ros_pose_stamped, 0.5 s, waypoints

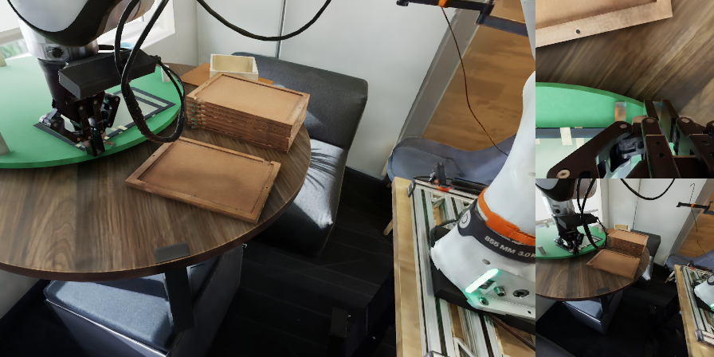R 718 161 42, 0 0 -100, 12 99 0, 12. Camera 295 485 391, 21 -74 -65, -93 -36 12
pose: {position: {x: 0.7183, y: 0.1612, z: 0.0422}, orientation: {x: -0.059, y: -0.998, z: -0.002, w: 0.002}}
gripper: {position: 0.0118}

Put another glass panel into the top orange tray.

pose: {position: {x: 0.7176, y: 0.1610, z: 0.0510}, orientation: {x: -0.059, y: -0.998, z: 0.002, w: 0.000}}
gripper: {position: 0.0001}
